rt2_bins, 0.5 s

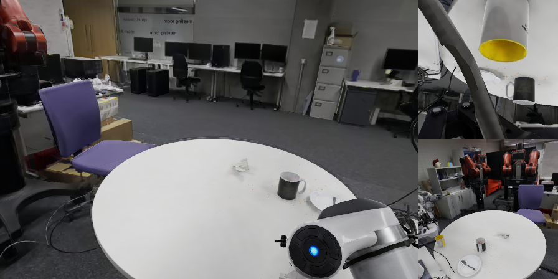R 287 299 180, 12 -76 -64, 96 25 -12, 88. Camera 202 876 676, 56 -74 -38, -78 -62 5

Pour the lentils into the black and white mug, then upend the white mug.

0 128 120 100 105 107 94 0
